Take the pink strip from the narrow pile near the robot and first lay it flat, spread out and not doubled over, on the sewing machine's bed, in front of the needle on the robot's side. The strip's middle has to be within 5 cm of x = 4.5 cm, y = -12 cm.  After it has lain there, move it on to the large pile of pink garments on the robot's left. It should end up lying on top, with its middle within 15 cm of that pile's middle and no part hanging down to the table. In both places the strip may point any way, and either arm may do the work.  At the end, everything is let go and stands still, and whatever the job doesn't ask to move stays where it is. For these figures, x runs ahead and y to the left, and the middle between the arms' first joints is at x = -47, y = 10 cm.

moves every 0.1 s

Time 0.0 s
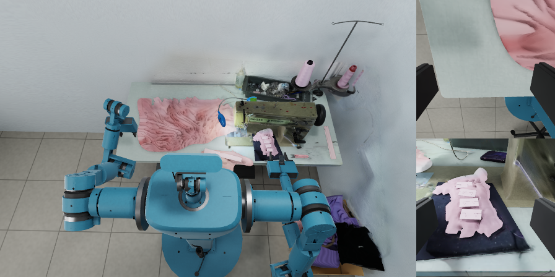C562 R596812394502540592600499498072e598791249 L387806418500600503600500498072e380782362

L511500499501505498500
L520503495502509496500
L531503494503513494500
L540504493504517493500
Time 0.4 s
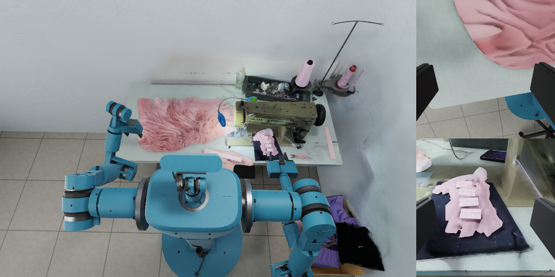C562 R596812394502540592600499498072e598791249 L398806417508599508598494480072e383784361

L542504493505518493500
L542504493504518493500
L542503494504518492494
L542503495505518492494
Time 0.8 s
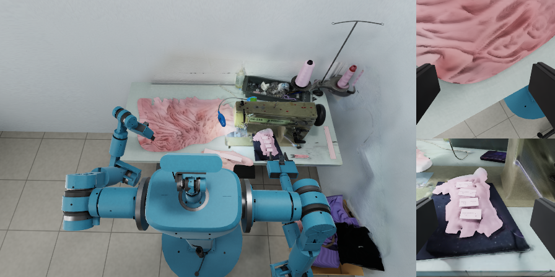C562 R596812394502540592600499498072e598791249 L418805416523596513586486450068e387787357

L542504494504518493500
L542504493504519493500
L541503492505519492500
L541504490504518493500
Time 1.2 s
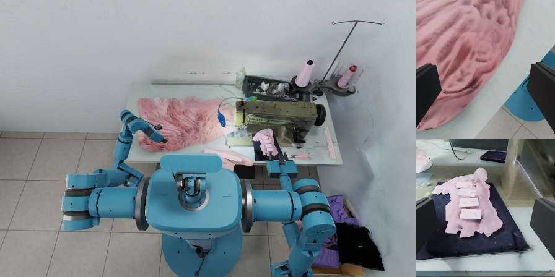C562 R596812394502540592600499498072e598791249 L437805413539591512564483425067e390789355

L541504491504518493494
L541504491504518493494
L541504492504518493500
L541504493504518493500
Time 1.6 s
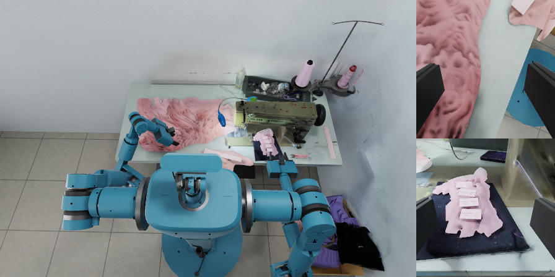C562 R596812394502540592600499498072e598791249 L457805410552585507537485408063e394790354

L541504493504518493500
L541504493504518493500
L541504494504518493495
L541504493504518493495e501493511
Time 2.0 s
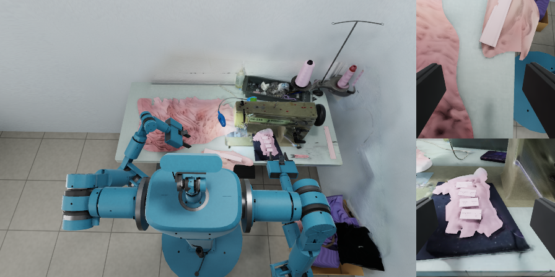C562 R596812394502540592600499498072e598791249 L476805407563578497506491401059e398788356

L541503493504518493500e500491514
L539505494504518494500
L537508495504516494500
L535511495503514494500
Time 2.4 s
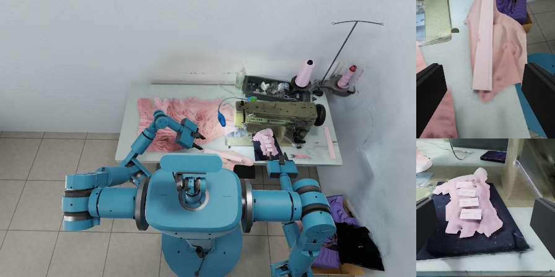C562 R596812394502540592600499498072e598791249 L494806405568571485478501403058e402784361

L522517497500507498500e502494508
L511520499e494497505
L503519500
L502515499
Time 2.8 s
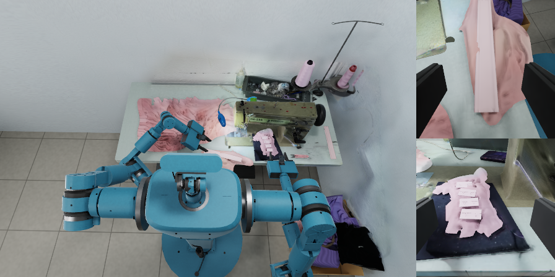C562 R596812394502540592600499498072e598791249 L500812404569571482473502404058e402783364

L500509499
L498505499e495500501
L498504499e494500501
L497504500
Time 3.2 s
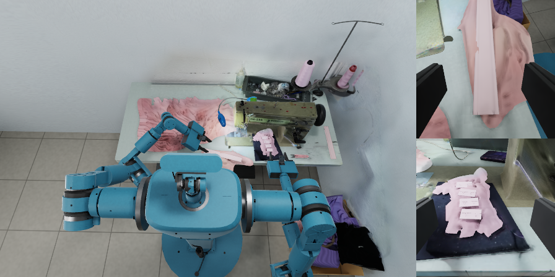C562 R596812394502540592600499498072e598791249 L501812404569571482473502404058e402783364

L498504500
L498504499
L499503499
hold
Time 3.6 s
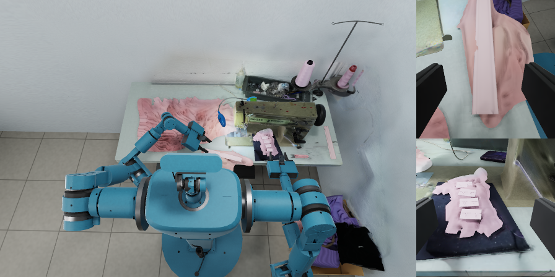C562 R596812394502540592600499498072e598791249 L501813404568571482473501404058e402783364

hold
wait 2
L499507500500500500495
L499514501501500500495
L499519500
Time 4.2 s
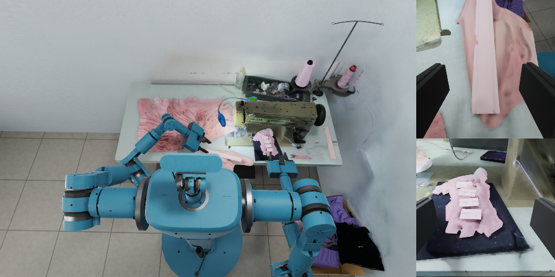C562 R596812394502540592600499498072e598791249 L500817404568571482474501404055e401784363

L499522499500499500500e492503498
L499520500e491502499
L498518500
L500512500
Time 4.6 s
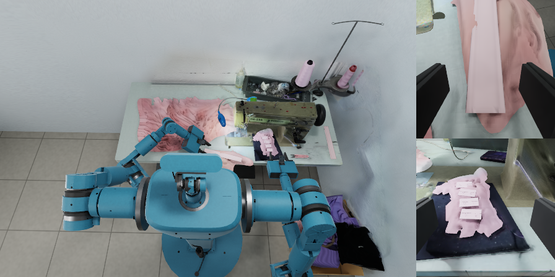C562 R596812394502540592600499498072e598791249 L500825404569571483475501403054e399785362

L500509499
L500506500
L500505500e493498504
L500503500e492497505
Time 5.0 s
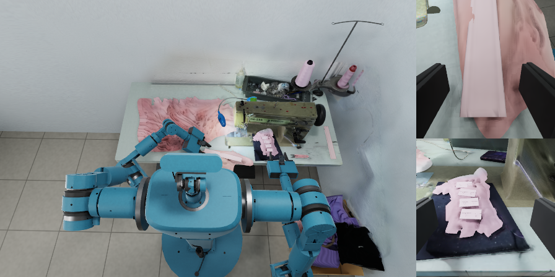C562 R596812394502540592600499498072e598791249 L500828404569570483475501403054e398785362

L498502500
L500501500500500500495
L500501500500500499495
L500500500500500500493
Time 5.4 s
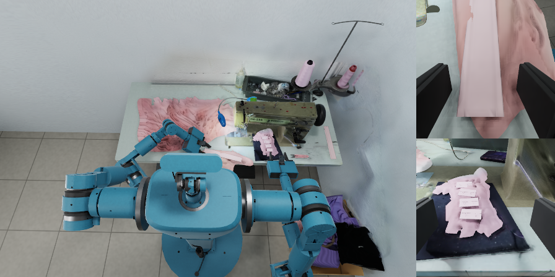C562 R596812394502540592600499498072e598791249 L500828404569570483475501403049e397784362

L500500500500500500493
L500500500500500499493
L500500500500500500493
L500500500500500500493
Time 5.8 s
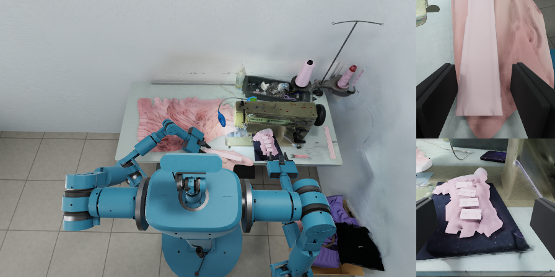C562 R596812394502540592600499498072e598791249 L500828404569570483475501403040e397784362

L500500500500500500493
L500500500500500500493
L500500500500500500493
L500500500500500500493
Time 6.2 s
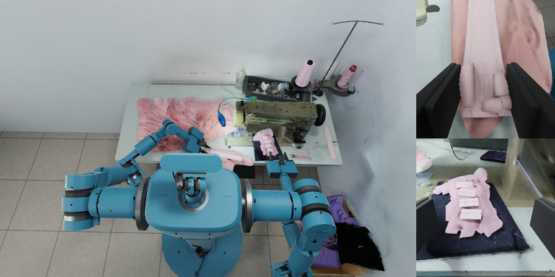C562 R596812394502540592600499498072e598791249 L500828404569570483475501403032e397784362

L500500500500500500493
L500500500500500500495
L500500500500500500495
L500500500500500500506
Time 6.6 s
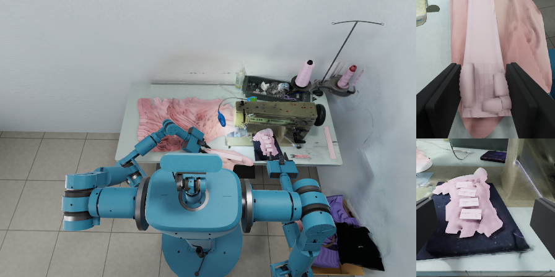C562 R596812394502540592600499498072e598791249 L500828404569570483475501403032e397785362

hold
L501496500499500498500
L502492499499500496500
L502490500499500495500
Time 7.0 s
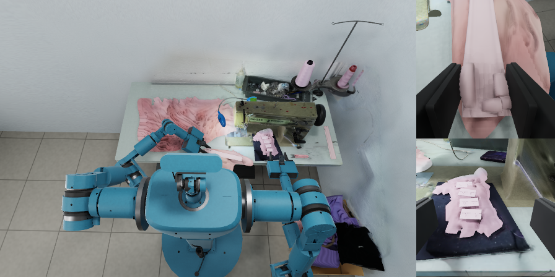C562 R596812394502540592600499498072e598791249 L500826404571568482475501403032e397785362

L502489499498500494500
L501494500499500496500
Le495498503
Le496498503
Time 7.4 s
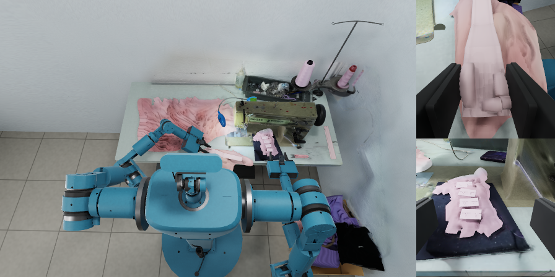C562 R596812394502540592600499498072e598791249 L501824404575564481474501403032e395785362

hold
hold
L506493498499498496500
L513486496498496491500
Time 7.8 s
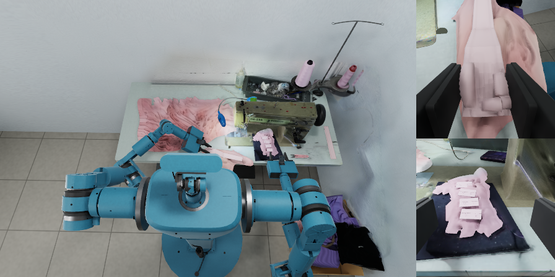C562 R596812394502540592600499498072e598791249 L503822403578560482477501403032e395786360

L520480494497494487500
L525475492496493483500
L530474492497493483500
L532475493499494485500
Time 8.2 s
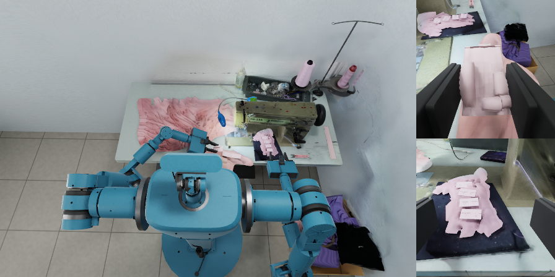C562 R596812394502540592600499498072e598791249 L514811401591539489487502401032e399792351

L534476496500494484500e514509483
L535477500500493483500e515506486
L531487513501494487500
L528497525502494492500
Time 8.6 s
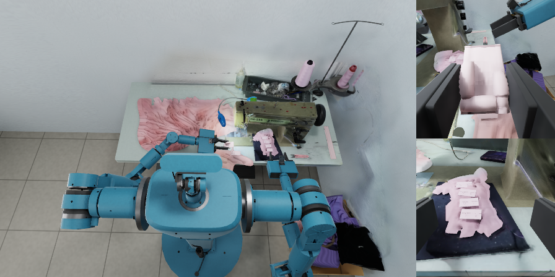C562 R596812394502540592600499498072e598791249 L529803404598518498497505400032e407793347

L525502531502494494500
L523503531502494495500e518485520
L521504529500496496500e515480526
L520507524
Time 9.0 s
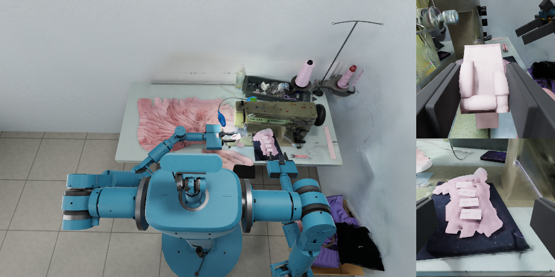C562 R596812394502540592600499498072e598791249 L539806417599511506505507400032e416787354

L518504521500499498500
L516501517
L512501512e511479520
L508500508499499499500e505482518
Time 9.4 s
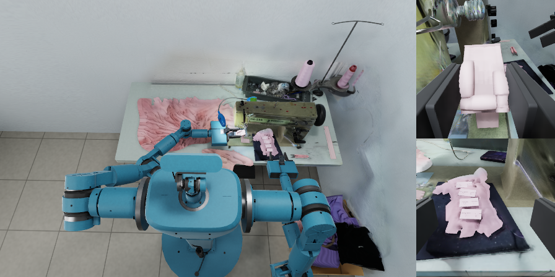C562 R596812394502540592600499498072e598791249 L545807423599509507506507400032e425778362

L503501504
hold
hold
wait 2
L491503501499500503500
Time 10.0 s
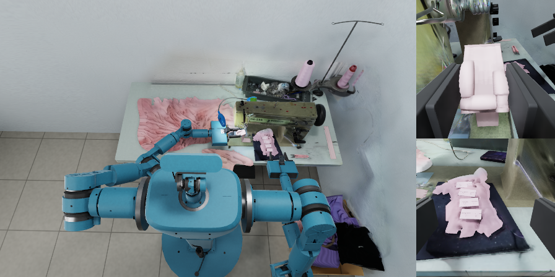C562 R596812394502540592600499498072e598791249 L545807424599510507506506400032e423776364

L482506502498500507500
L471512502498500512500
L464516502498500516500
L462520502498502519500e452486526
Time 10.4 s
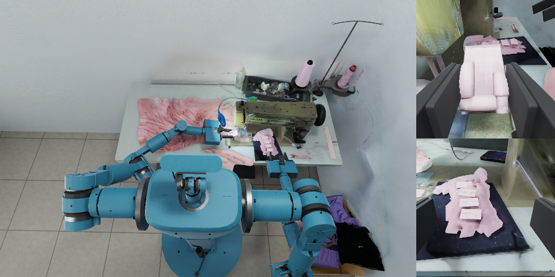C562 R596812394502540592600499498072e598791249 L532813425595530506506502400032e408778368

L463523502498503521500e463479527
L465524503499502522500
L469523503499501522500
L480521502500501519500e505492507
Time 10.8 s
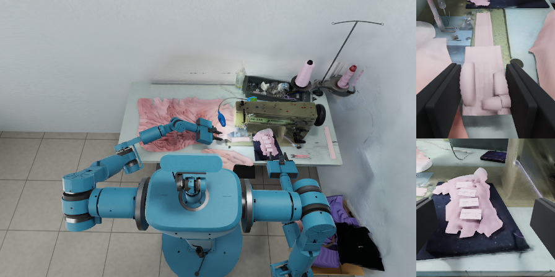C562 R596812394502540592600499498072e598791249 L518823426580560503503501400032e398769378

L490521501500501516500e519501498
L501515499499500510500
L505510500500500504500
L504508500e515508491
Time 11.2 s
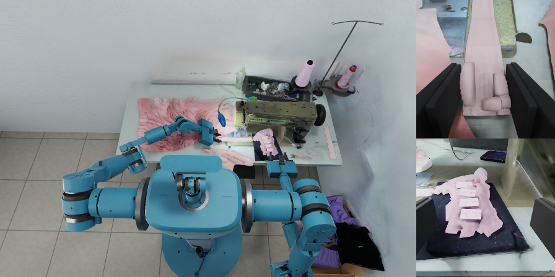C562 R596812394502540592600499498072e598791249 L518829426572569502503501400032e404769377

L503505500500500502500e515511489
L503502499
hold
hold
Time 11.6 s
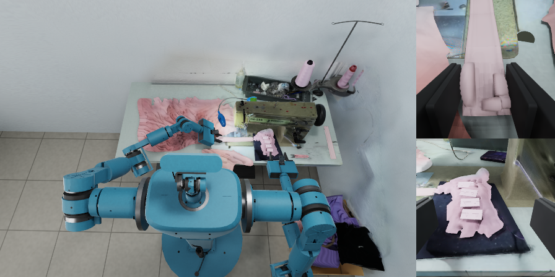C562 R596812394502540592600499498072e598791249 L519830426571570502502501400032e408771374

hold
L500500501500500500514
L500500500500500500509
hold
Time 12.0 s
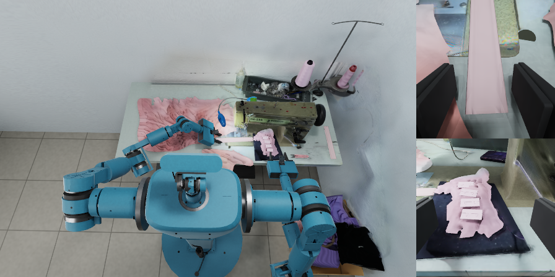C562 R596812394502540592600499498072e598791249 L518830426571571502503501400042e408771374

hold
hold
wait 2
L501493501
L502488500
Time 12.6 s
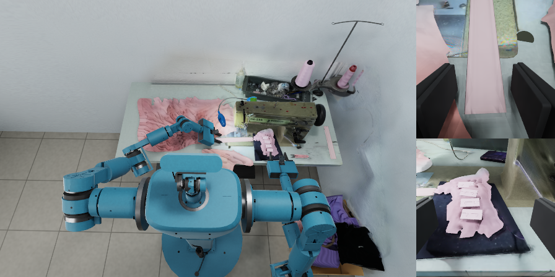C562 R596812394502540592600499498072e598791249 L519829426571571502503500400041e409771375

L510489500
L517492501e520498497
L517493500e520499496
L515495500
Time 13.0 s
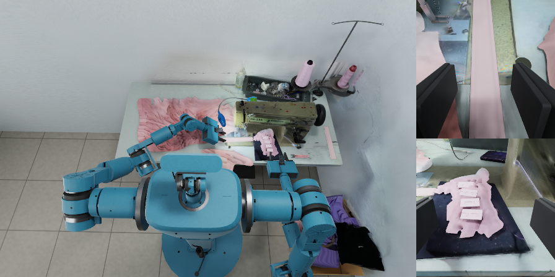C562 R596812394502540592600499498072e598791249 L525825426571570502503501400041e414770374

L507498500
L502498500
hold
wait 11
L500505500500499500500
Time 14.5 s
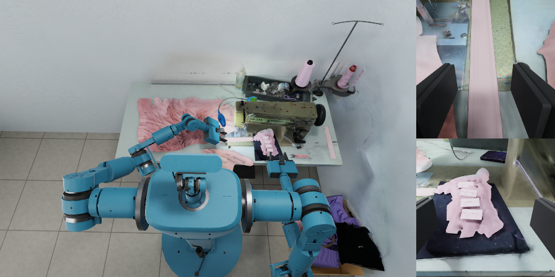C562 R596812394502540592600499498072e598791249 L526825426571570503503501400041e415769374

L500510501500498500500
L500512500499498500500
L500511500499498500500
L500510500
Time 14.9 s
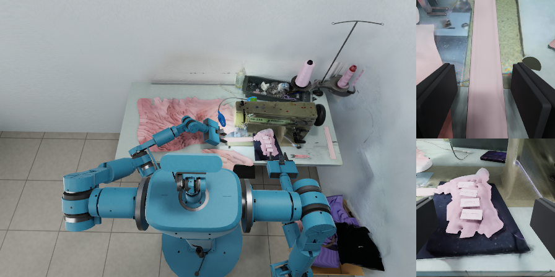C562 R596812394502540592600499498072e598791249 L526830426571571504506500400041e416770373

L500509500
L500506500
L500504500
L500503500
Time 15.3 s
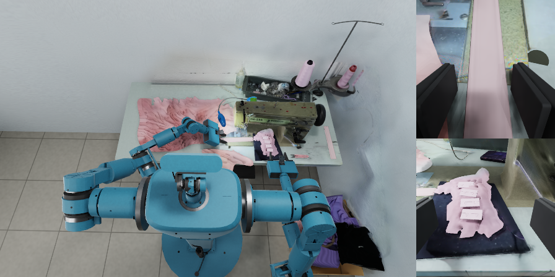C562 R596812394502540592600499498072e598791249 L526832427571571504506501400041e417771372

L500502500
L500501500500500500495
L500500500500500500495
L500500499500500500493
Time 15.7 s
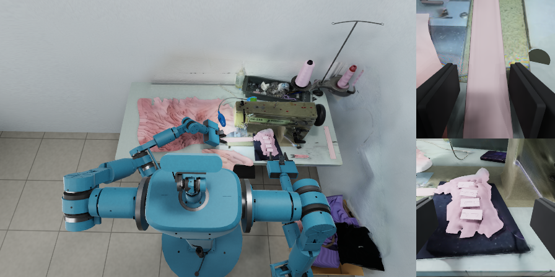C562 R596812394502540592600499498072e598791249 L526832427571571504506500400036e417771372

L500500499500500500493
L500501500500500500493
L500500500500500500493
L500500500500500500493
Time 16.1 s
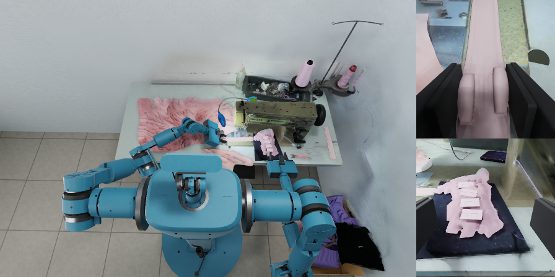C562 R596812394502540592600499498072e598791249 L526833427571571504506500400032e417771372

L500500500500500500495
L500500500500500500495
L500500500500500500506
hold
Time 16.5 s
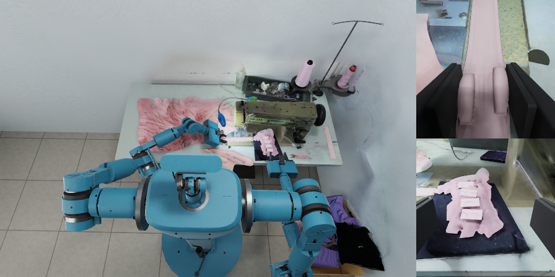C562 R596812394502540592600499498072e598791249 L526833427571571504506500400032e417771372

L498496500
L497493500
L495492501
L495490500
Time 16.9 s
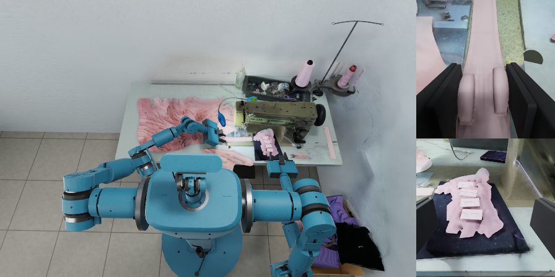C562 R596812394502540592600499498072e598791249 L524830426571571504506500400032e415771373

L497494500
hold
hold
hold
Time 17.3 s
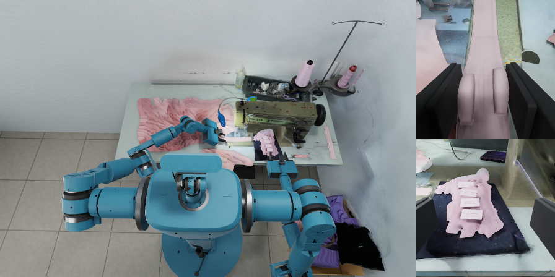C562 R596812394502540592600499498072e598791249 L524829426571570504506500400032e413771373

L491493501500501499500
L481486503
L471478505501502498500
L463472506501504497500
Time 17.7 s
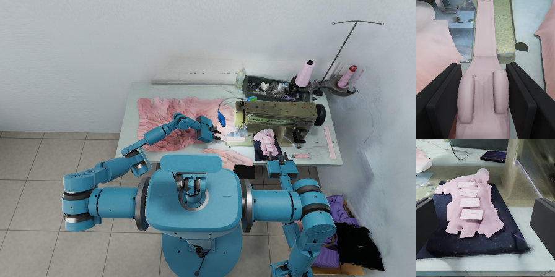C562 R596812394502540592600499498072e598791249 L514822427573569502503500400032e404771375

L458474509500504497500
L457476512500505498500
L454482517501507499500
L453486521501508500500e481482512
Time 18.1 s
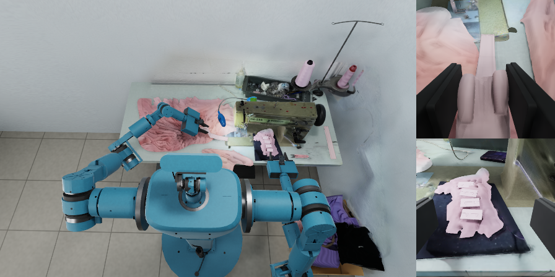C562 R596812394502540592600499498072e598791249 L495812433574567494491501400032e391766379

L452492522500508500500e488481513
L453495522500508500500
L456504522500502502500
L460510520500497503500
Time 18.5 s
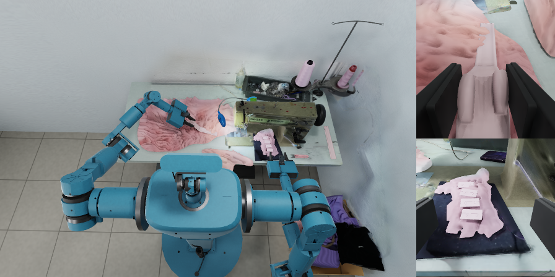C562 R596812394502540592600499498072e598791249 L476812442572568489484501401032e386759384

L462515516500498503500
L466517515500498503500
L479514509
L491510502
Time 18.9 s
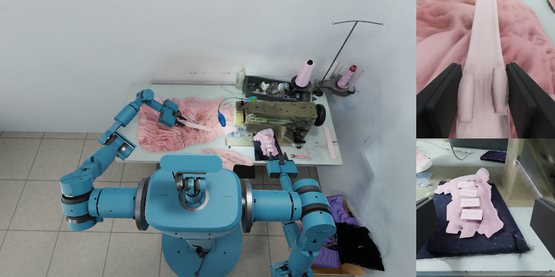C562 R596812394502540592600499498072e598791249 L464819447570571491486501401032e383757385

L496507500
L497506501
L499503501
hold
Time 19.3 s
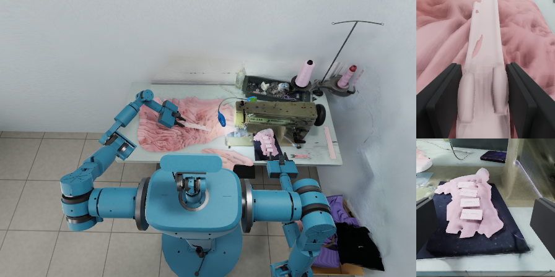C562 R596812394502540592600499498072e598791249 L463821447570571491486501401032e383757385

hold
hold
L500500500500500500519
L500500500500500500519
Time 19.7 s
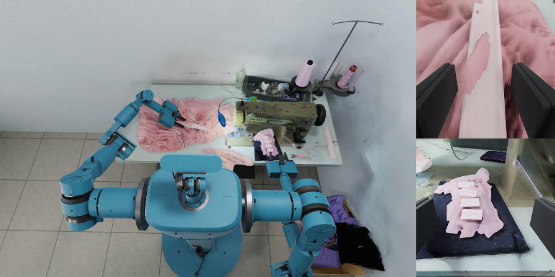C562 R596812394502540592600499498072e598791249 L463821447570571491486501401046e383757385

L500500500500500500509
hold
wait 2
L497493498500500500505
L494486496500500500505
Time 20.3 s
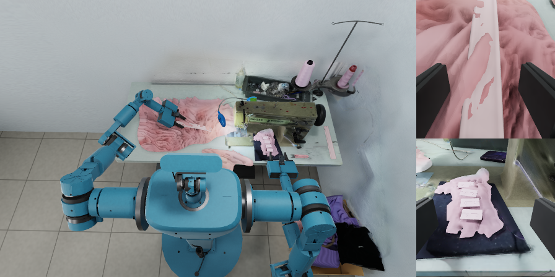C562 R596812394502540592600499498072e598791249 L462819447570571491487501401054e381757384

L491478495501500500510
L489473493500500500509
L489476494500500500509
L491481496501500500506
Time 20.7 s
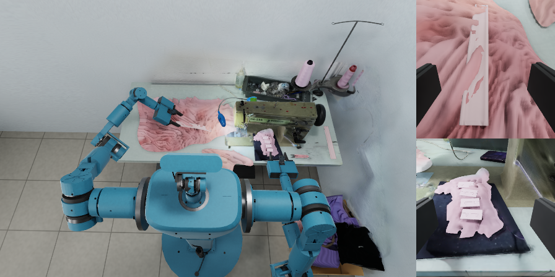C562 R596812394502540592600499498072e598791249 L458808445570571492487501401068e374757383

L493486497
L495491498
L498496499
hold
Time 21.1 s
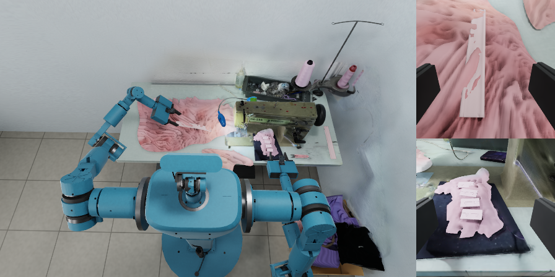C562 R596812394502540592600499498072e598791249 L457805444570571492487501401069e371757383

hold
hold
hold
hold
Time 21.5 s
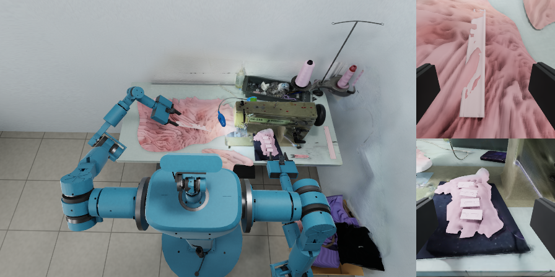C562 R596812394502540592600499498072e598791249 L456805444570571492487501401069e371757383

hold
hold
hold
hold
